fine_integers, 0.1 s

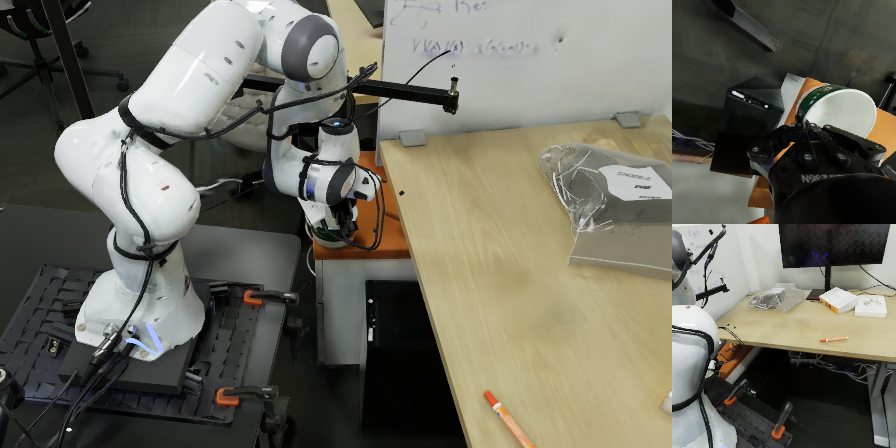R 447 -270 -174, 8 -3 -100, 86 50 6, 6. Camera -683 -379 1001, 70 8 -71, 11 -99 0
44668,-27048,-17383,15301,26462,255,604

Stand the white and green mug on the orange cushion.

44593,-27021,-17457,15284,26521,176,22
